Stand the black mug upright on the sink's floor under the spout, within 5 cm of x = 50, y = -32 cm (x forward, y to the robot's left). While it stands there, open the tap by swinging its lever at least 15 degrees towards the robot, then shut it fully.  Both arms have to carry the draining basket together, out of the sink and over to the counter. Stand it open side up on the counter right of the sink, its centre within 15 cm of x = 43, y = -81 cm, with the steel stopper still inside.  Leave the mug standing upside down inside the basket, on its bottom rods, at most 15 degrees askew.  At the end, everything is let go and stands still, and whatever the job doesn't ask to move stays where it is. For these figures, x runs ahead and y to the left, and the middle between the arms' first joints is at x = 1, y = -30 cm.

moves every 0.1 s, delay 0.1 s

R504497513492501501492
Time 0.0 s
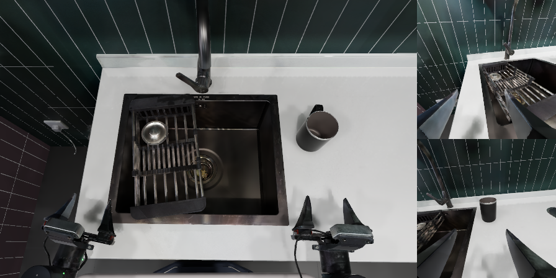C568 R565657274507506600598517492088 L426669276519503598598503481088

R508494526484503501492
R509486532483503502488
R509484533484503502492
R510489532482503503488
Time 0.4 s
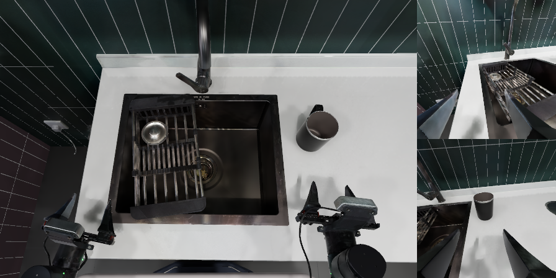C568 R569655284512527596598514484076 L426669276519503598598503481088

R509493531480502503491
R509496530480502503487
R509498530479503503491
R510500529479503502487
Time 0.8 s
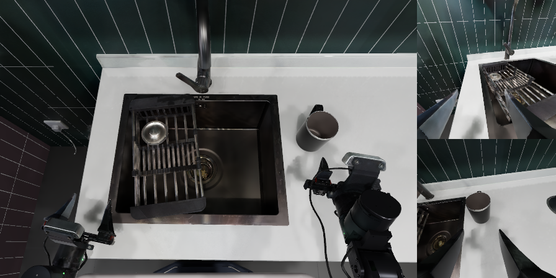C568 R573652297514551585596512477061 L426669276519503598598503481088

R510501528479503502491
R506502515486503502495
R505503513488503501492
R506502516487503501492
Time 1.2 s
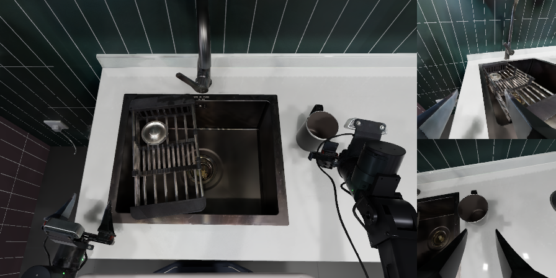C568 R576652307515569571595508471049 L426669276519503598598503481088

R507502517487503501495
R505502507492502501500
R504502505493502501491
R504500508493501501492
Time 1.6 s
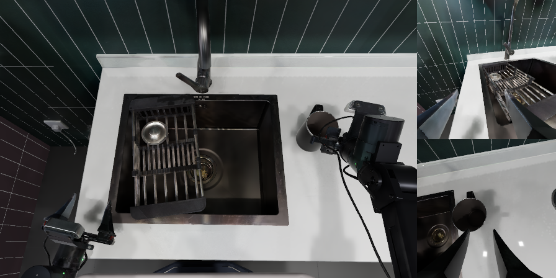C568 R578653313516578561595505468041 L426669276519503598598503481088

R504500508493501500495
R503501505494501500500
R502501505495501500500
R502500505495501500500
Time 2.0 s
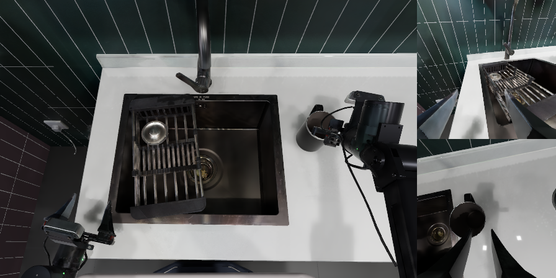C568 R579654316516582554594504467035 L426669276519503598598503481088

R503500505495502500500
R503500504495502500500
R502500501497501500500
R501499498
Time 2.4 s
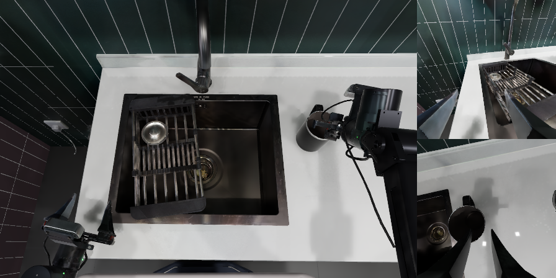C568 R580654319516585549594502466035 L426669276519503598598503481088

R501499498
R501498499
R501498499
R500498499
hold
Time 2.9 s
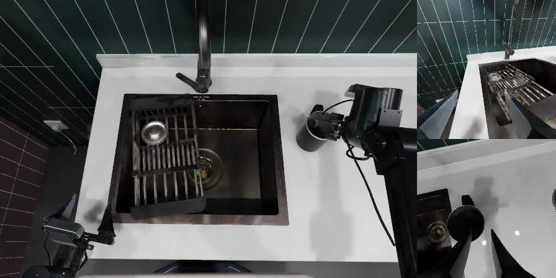C568 R580654319516586549594502465035 L426669276519503598598503481088

hold
R502508503
R503516507
R504519508
R503515507
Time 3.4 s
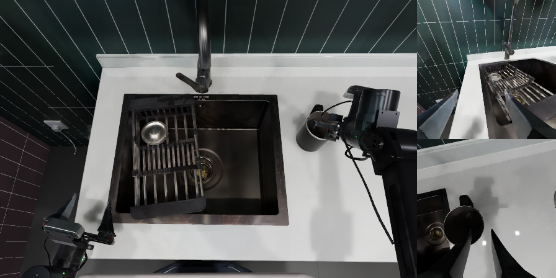C568 R581657319517586549594502465035 L426669276519503598598503481088

R502512506
R501512505
R501512504
R500511504
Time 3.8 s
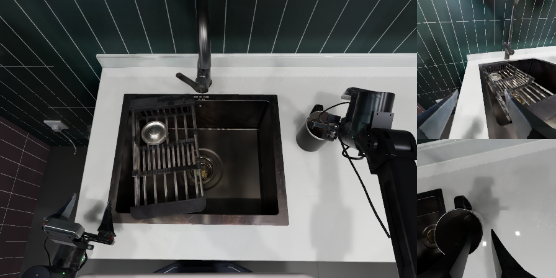C568 R582661321517586549593502464035 L426669276519503598598503481088

R500510505
R500510504
R500509503
R500508503
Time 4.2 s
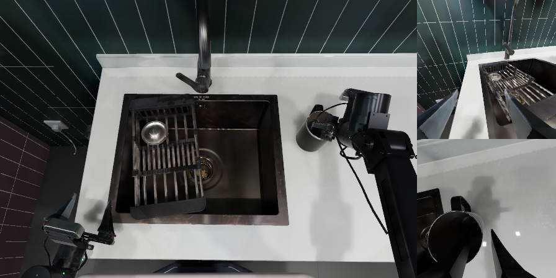C568 R582664322517586549593502464035 L426669276519503598598503481088

R500506502500500500466
R500505502500500500466
R500504501500500500480
R500503501
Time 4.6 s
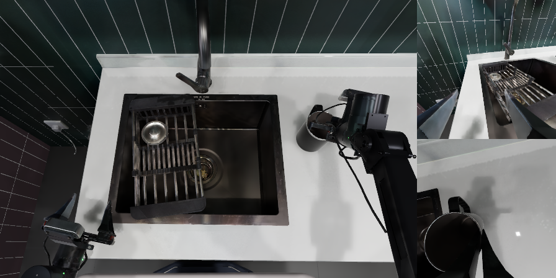C568 R582665322517585549593502464005 L426669276519503598598503481088

R500503501
R500504501
R500503501
R500503500
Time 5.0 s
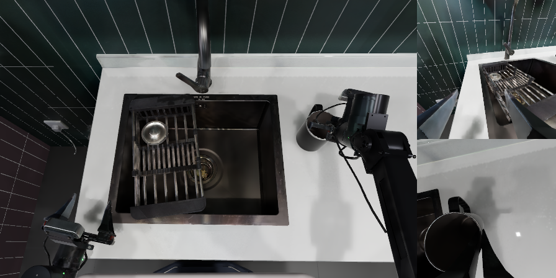C568 R582665323517585550593502464005 L426669276519503598598503481088

R500503499
R500503499
R500503499
R500503499
R500502499
R500502499
R500502499
R500502499
R500502499
R500502499
R500502499
R492489500499499500496 L508498512498500497495
R484477501499497500496 L516496524495501494495
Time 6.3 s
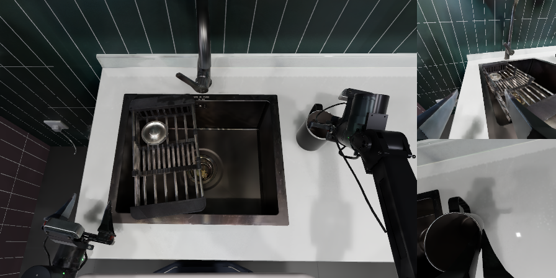C568 R582665323517585550593502464005 L427671276520505598598503480087

R478466501499497501496 L518486530497500491500
R485469504503498501496 L510480520503499492500
R480478505504495501496 L510483520502499492495
R470486504503491501496 L514488525498500491495
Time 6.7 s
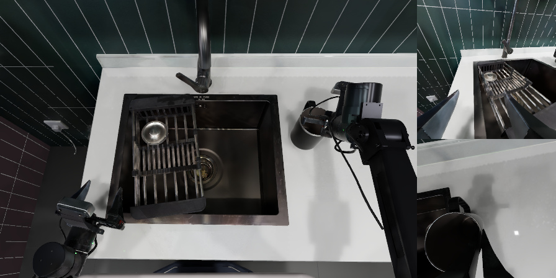C568 R576660323515587547595500468005 L433670284521511597598495479082

R459484506504488501496 L519488530497501490500
R470485507505491501496 L513488520499500492500
R471486506504491501496 L512488520499500493495
R467487507504490501496 L515490525497500492495
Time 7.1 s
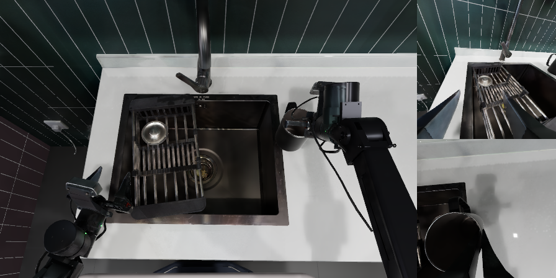C568 R564659323510588547598500479005 L440668293523515596597485479078

R459486507504488502496 L519491529496500491500
R470486506504491502496 L513492520498500493500
R471486506504491502496 L512492520497500493495
R466487507504490502496 L516491525496501491495
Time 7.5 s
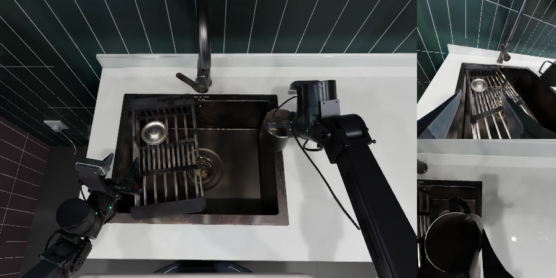C568 R552659324504588548600500492005 L446667302525518595595476480073

R458487507504487502496 L519492529495501490500
R469486505504490502496 L514496518496501493500
R470486505504491502496 L515496518496501494495
R466486506504490502496 L518494524495502493500
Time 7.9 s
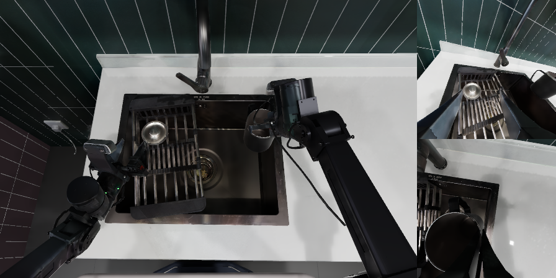C568 R540659325498588548600500504005 L452664311526521594592466482069

R458487506504487503496 L520494528494502491500
R469487504504490503496 L514496518495501493500
R472494505504492503496 L514496518495501493500
R469500508504492503496 L518494525495501492500
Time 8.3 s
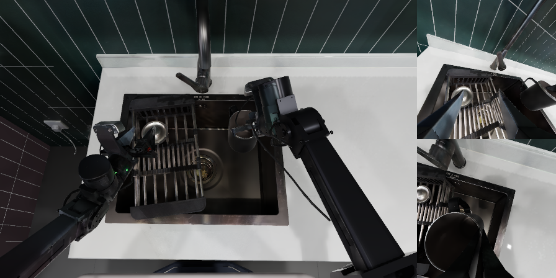C568 R528660326492588547599500517005 L458663319529525592589457484065

R462503511504490503496 L521494529494502491500
R472495509505492503496 L514496517495502494500
R482501510505496504496 L514496516495502494491
R487511513505498504496 L517494523495501492491
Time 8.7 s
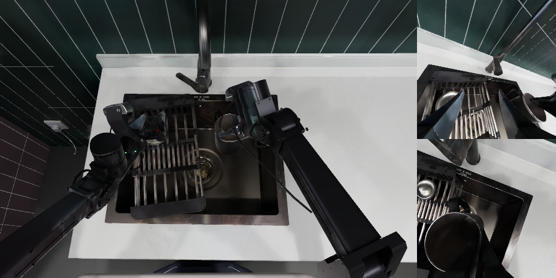C568 R518666327488588545597500526005 L465661328533528590584448486063

R486522514504498503496 L520494528494501491495
R489511510504498503496 L514496518496501494500
R489508511506499504496 L514496517495502494495
R489513514506499504496 L518494523494502492495
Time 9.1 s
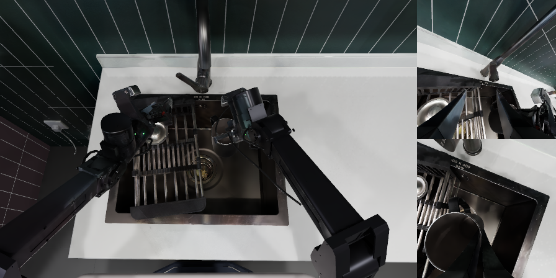C568 R516678329487589545596500527005 L471660337535531588579440489055

R488521515505499503496 L520493527494502491500
R490511512504499503496 L513496517495501494500
R490509512505499503496 L506498506498501497500
R490514514506499504496 L502497501
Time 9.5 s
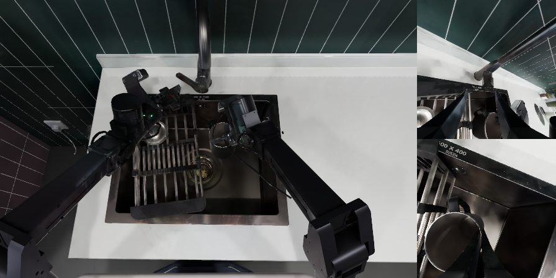C568 R514689331487588545596500527005 L477659345539534586574434492052

R489523514505499503496 L502496500
R491512512504499503496 L501495500
R491509513505499503496 L501495500
R490513513506500504496 L501495500
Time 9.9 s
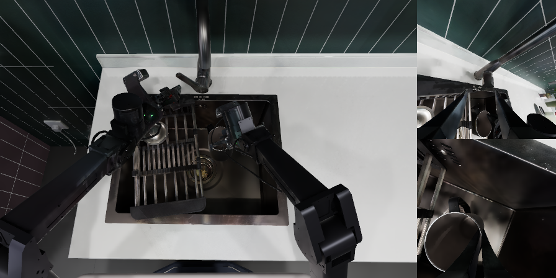C568 R513701333487588545596500528005 L477659345539534585574433492052

R491521512505500503496 L501495500
R492513510504499503496 L500496500
R492505512505499504496 L500496500
R491502513505500504496 L500497500
